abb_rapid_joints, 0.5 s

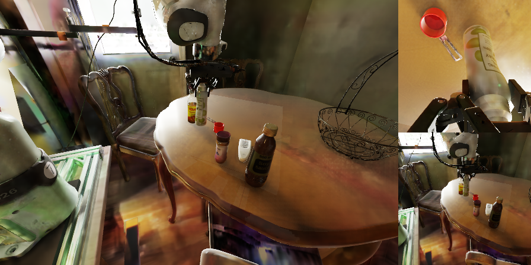R joints -1 12 27 -132 24 154 -72, 506 282 189, 8 34 -94, -97 26 1, 52. Camera 257 -315 414, 31 78 -55, 93 -36 1
MoveAbsJ [-0.6,11.5,26.7,-132.2,24.2,154.4,-71.6], vmax, fine, tool0;
g_MoveTo 51.7;

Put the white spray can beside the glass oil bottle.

MoveAbsJ [-0.5,11.9,26.7,-135.3,24.4,158.1,-71.5], vmax, fine, tool0;
g_MoveTo 11.8;
